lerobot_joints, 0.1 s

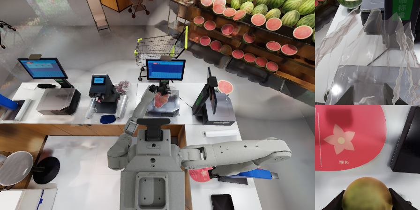R joints 10 -115 93 135 -81 6 -30, -77 -502 147, -4 -15 -99, 10 -98 14, 46. L joints 37 5 -30 -75 -11 21 66, 683 -146 310, 14 -86 -49, -98 -7 -16, 32. Camera -111 -24 1471, 48 1 -88, 0 -100 -1
{"right_j1.pos": 9.8, "right_j2.pos": -114.7, "right_j3.pos": 92.7, "right_j4.pos": 135.0, "right_j5.pos": -80.8, "right_j6.pos": 6.1, "right_j7.pos": -29.9, "right_grip.pos": 51, "left_j1.pos": 36.7, "left_j2.pos": 4.8, "left_j3.pos": -29.6, "left_j4.pos": -74.8, "left_j5.pos": -11.0, "left_j6.pos": 21.3, "left_j7.pos": 65.6, "left_grip.pos": 36}

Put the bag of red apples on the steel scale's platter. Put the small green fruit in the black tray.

{"right_j1.pos": 12.7, "right_j2.pos": -113.7, "right_j3.pos": 95.7, "right_j4.pos": 131.9, "right_j5.pos": -80.9, "right_j6.pos": 9.3, "right_j7.pos": -27.3, "right_grip.pos": 39, "left_j1.pos": 37.9, "left_j2.pos": 4.4, "left_j3.pos": -32.1, "left_j4.pos": -72.8, "left_j5.pos": -14.2, "left_j6.pos": 22.5, "left_j7.pos": 63.8, "left_grip.pos": 23}
